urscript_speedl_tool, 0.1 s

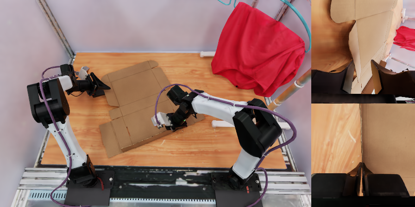R 68 816 335, -45 87 -20, -39 1 92, 2. L -277 810 563, 68 57 45, 54 -81 21, 40. Camera 855, -2 86 51, 100 2 0

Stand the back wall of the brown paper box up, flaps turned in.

speedl(in_tool([0.000, 0.000, 0.000, 0.00, 0.00, 0.00]), a=5) # right
rq_move(255) # right
speedl(in_tool([-0.002, -0.034, 0.010, 0.00, 0.00, 0.00]), a=5) # left
rq_move(207) # left
